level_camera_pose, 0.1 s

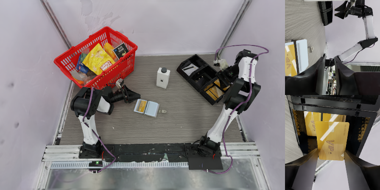R 494 839 555, -18 97 18, 78 3 63, 53. L -56 845 487, 93 6 37, 7 -100 0, 19. Camera 952, -3 86 50, 100 3 0
R624710389482597518578503563053 L486711372593506537507400500019

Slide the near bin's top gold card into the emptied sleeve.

R622704387482596520578502563049 L486711372593506537507400500020
